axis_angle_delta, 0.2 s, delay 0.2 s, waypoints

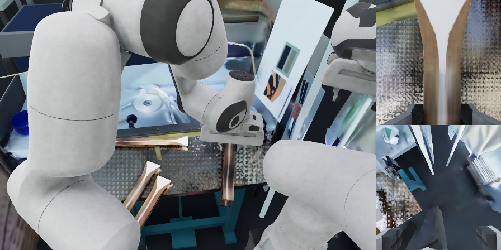R 226 -427 320, 1 0 -100, -53 -85 0, 78. L 323 -146 73, -3 1 -100, -24 -97 0, 32. Camera -230 71 744, 71 -10 -70, -14 -99 0

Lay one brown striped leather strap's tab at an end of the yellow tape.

right position: 0.0 0.0 -0.1; rotation: 0.15 0.65 0.75 0.1
left position: 0.8 0.6 -2.3; rotation: -0.05 -0.15 0.99 12.9; gripper: 2.1
